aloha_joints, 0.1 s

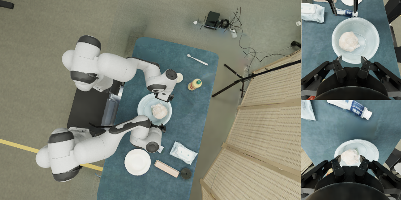R joints 32 12 -4 -125 31 142 44, 501 56 174, 0 33 -94, -100 -8 -3, 65. L joints -8 2 15 -137 -28 133 75, 486 245 175, 1 -33 -94, -100 6 -3, 65. Camera 435 122 1437, -2 7 -100, 95 30 0
[-0.143, 0.027, 0.255, -2.394, -0.490, 2.329, 1.315, 0.77, 0.554, 0.209, -0.074, -2.190, 0.539, 2.483, 0.761, 0.77]

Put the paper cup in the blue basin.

[-0.078, 0.171, 0.304, -2.172, -0.279, 2.201, 1.557, 1.00, 0.476, 0.093, -0.150, -2.257, 0.468, 2.369, 0.699, 1.00]
